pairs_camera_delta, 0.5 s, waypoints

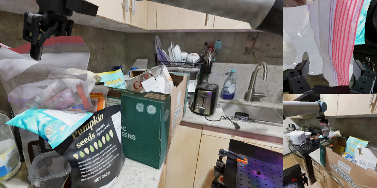R -246 -108 404, -41 82 40, -16 37 -91, 67. Camera 479, 2 -95 -31

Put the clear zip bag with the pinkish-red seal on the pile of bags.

position x=+2 y=-6 z=-2 rotation rx=-0.1 ry=-0.2 rz=+0.3 grip=+13
